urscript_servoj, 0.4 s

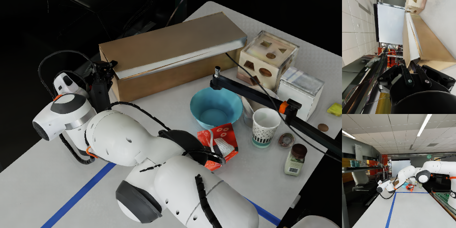R joints -6 82 -15 -39 -81 111 24, 780 -393 148, 9 -99 -8, -12 7 -99, 22. Camera 3 344 1132, 39 -53 -76, -80 -59 0
servoj([-0.1047, 1.4358, -0.2571, -0.6760, -1.4205, 1.9304, 0.4240])
rq_move(190)

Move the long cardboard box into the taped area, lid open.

servoj([-0.0995, 1.3758, -0.2588, -0.7690, -1.4265, 1.9484, 0.4334])
rq_move(191)
